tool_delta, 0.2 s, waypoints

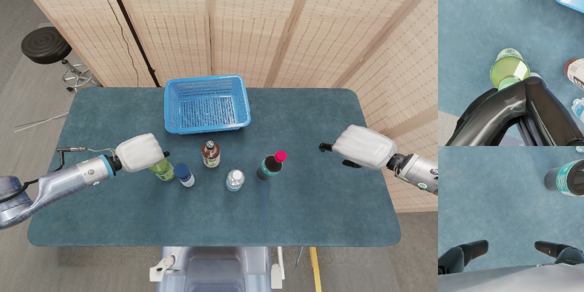R 335 489 171, 0 100 1, -83 0 56, 55, tips -12 93 120, -25 140 134, -27 83 82, -42 84 70, -57 82 62. L -202 545 181, -1 100 0, 91 1 41, 28, tips 15 98 114, 33 124 133, 32 80 80, 45 82 66, 61 82 59. Camera 740, 1 92 38, 100 -1 0

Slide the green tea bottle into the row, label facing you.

R500500500500500500507t500500500i500500500 L499503502499500501472t500500500
